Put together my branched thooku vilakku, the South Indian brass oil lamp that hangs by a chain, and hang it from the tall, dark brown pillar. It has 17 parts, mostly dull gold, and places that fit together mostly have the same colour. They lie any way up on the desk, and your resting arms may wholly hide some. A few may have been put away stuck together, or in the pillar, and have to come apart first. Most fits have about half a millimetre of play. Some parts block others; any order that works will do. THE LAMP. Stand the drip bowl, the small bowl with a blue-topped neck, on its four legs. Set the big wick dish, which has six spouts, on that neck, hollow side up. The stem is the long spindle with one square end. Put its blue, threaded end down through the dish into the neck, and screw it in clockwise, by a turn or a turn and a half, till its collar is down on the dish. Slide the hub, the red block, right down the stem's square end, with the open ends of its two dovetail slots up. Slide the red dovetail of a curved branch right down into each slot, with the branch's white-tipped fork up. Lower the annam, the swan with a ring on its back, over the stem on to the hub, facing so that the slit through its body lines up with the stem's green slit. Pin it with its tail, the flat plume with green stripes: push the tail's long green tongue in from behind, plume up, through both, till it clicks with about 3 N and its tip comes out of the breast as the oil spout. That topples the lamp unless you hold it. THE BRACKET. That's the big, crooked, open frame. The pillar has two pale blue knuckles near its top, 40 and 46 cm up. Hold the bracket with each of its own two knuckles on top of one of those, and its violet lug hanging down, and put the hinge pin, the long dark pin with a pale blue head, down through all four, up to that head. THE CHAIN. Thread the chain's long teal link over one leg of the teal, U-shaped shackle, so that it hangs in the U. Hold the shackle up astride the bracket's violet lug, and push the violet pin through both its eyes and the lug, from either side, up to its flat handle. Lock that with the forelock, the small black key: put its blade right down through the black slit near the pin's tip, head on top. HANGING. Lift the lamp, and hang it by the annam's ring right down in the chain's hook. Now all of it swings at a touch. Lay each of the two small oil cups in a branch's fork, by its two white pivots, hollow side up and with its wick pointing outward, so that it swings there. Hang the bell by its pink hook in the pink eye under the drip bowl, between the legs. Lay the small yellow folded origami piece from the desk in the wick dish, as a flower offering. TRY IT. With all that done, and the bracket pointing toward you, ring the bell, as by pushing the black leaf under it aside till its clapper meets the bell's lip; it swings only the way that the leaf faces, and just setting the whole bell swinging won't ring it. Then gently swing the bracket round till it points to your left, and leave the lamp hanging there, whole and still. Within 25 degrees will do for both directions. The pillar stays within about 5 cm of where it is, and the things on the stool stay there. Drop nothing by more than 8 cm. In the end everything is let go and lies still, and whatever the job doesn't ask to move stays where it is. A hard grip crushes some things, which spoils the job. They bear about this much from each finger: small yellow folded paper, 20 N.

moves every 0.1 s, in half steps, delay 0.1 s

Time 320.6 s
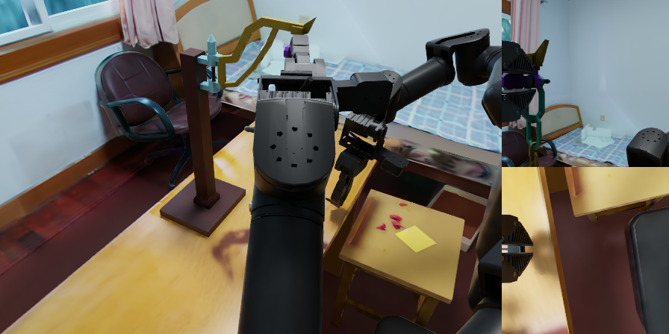C537 R562678445489599499432492427008e643589480 L520558413505500600500600500020e514593272

R502402503474518500493
R503412501471520499493
R503416505470522497493
R505416504470520497493
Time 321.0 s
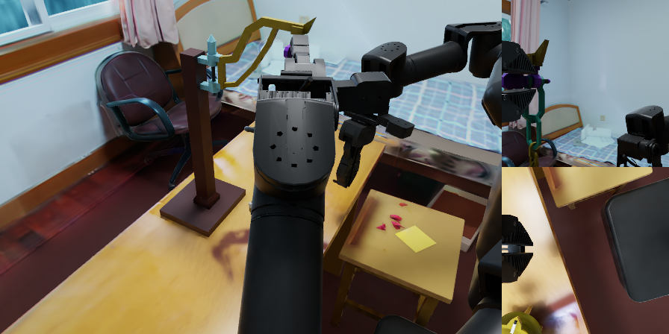C537 R564657445491597477421479443008e651584480 L520558413505500600500600500020e514593272

R503418505471520499493
R502418503468520498493
R501416502468522498493
R498416501470522497493
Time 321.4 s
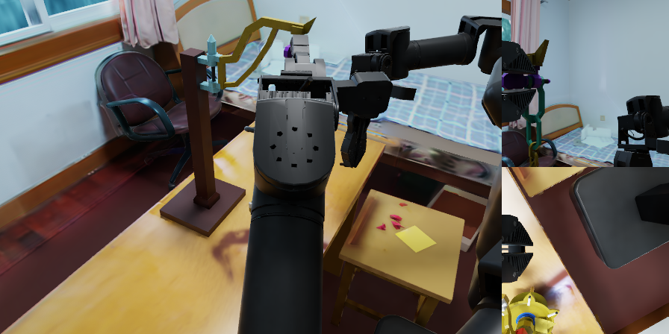C537 R564643444489590458414470459008e655582480 L520558413505500600500600500020e514593272

R495412499470520497493
R490412499470520497493
R486410497470522497493
R482408494470522497493
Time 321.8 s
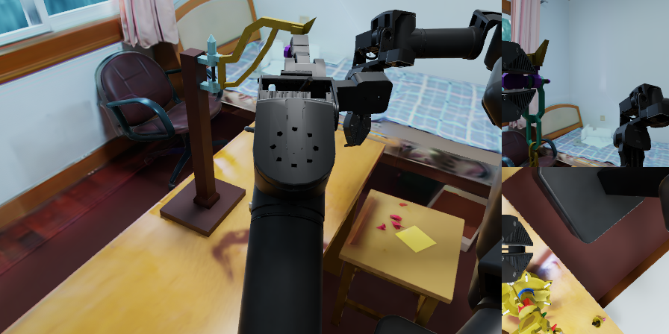C537 R562623443483577439407467483008e659580479 L520558413505500600500600500020e514593272

R479404492470520497493
R475404490468520498493
R469402488468520498493
R466400486470520497493
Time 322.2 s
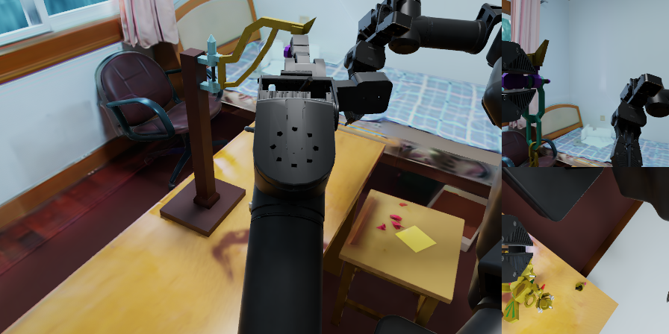C537 R557603441475561425405469506008e659578479 L520558413505500600500600500020e514593272

R459396483470520497493
R457394479470518497493
R454394479471518499493
R451394478471520499493
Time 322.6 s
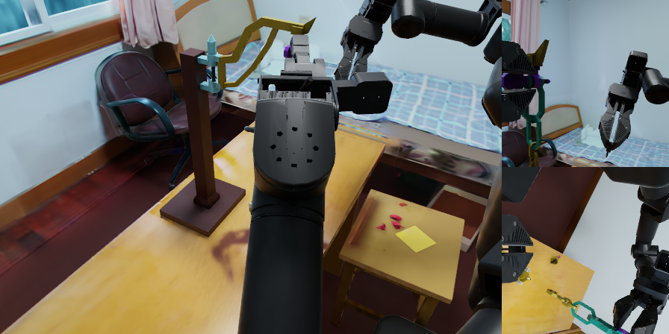C537 R547582438464544418407476527008e656575480 L520558413505500600500600500020e514593272

R451394478470518497493
R452394475470518497493
R450394476471518499493
R452394475471518499493e468488501
